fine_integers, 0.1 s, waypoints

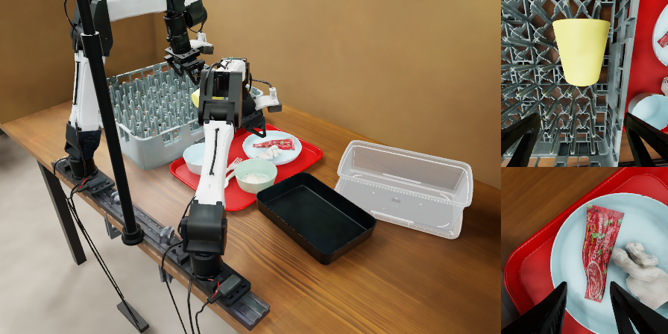R 483 20 64, 41 -23 -88, -63 -77 -10, 46. L 393 248 207, 16 -2 -99, -12 -99 0, 85. Camera -364 -705 711, 60 55 -58, 67 -74 0
48307,1975,6415,27936,-10347,7398,4581,39335,24764,20716,31133,-1876,2497,8544

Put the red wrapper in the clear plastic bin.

48161,1976,6148,27955,-10337,7406,4686,39330,24793,20655,31158,-1854,2456,8616
